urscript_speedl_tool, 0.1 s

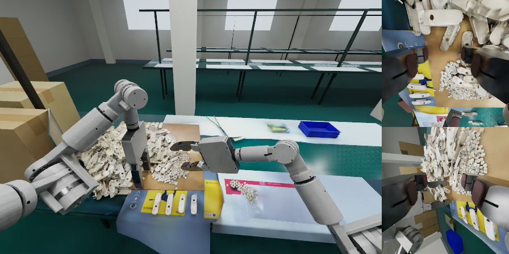R -56 542 552, -78 46 43, 40 89 -24, 101. L -233 639 514, 0 100 -4, 8 4 100, 101. Base. Camera 662, 0 55 83, 100 0 0

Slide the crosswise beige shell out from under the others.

speedl(in_tool([0.000, 0.000, 0.000, 0.00, 0.00, 0.00]), a=5) # right
rq_move(0) # right
speedl(in_tool([0.006, -0.010, 0.000, 0.00, 0.00, 0.03]), a=5) # left
rq_move(3) # left
set_base([0.000, 0.000, 0.00])
